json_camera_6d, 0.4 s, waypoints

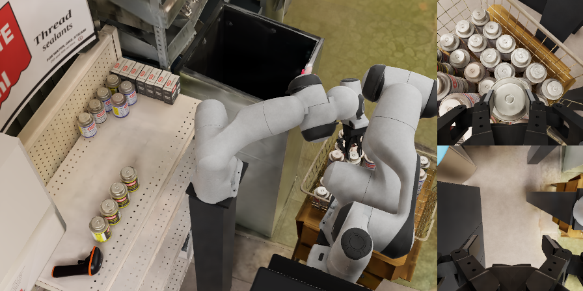R 306 396 1485, 0 55 84, 39 -77 50, 85. L 556 36 2240, 16 88 45, -95 26 -17, 40. Camera 1762, 0 -56 -83
{"right": {"position": [0.306, 0.396, 1.485], "rotation": [-0.921, -0.328, 0.211, 0.390, -0.771, 0.503], "gripper": 0.085}, "left": {"position": [0.556, 0.036, 2.240], "rotation": [0.265, 0.404, -0.876, -0.951, 0.257, -0.169], "gripper": 0.040}}

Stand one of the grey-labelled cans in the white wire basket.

{"right": {"position": [0.306, 0.396, 1.485], "rotation": [-0.921, -0.328, 0.211, 0.390, -0.771, 0.503], "gripper": 0.085}, "left": {"position": [0.562, 0.050, 2.274], "rotation": [0.265, 0.404, -0.876, -0.951, 0.260, -0.167], "gripper": 0.026}}
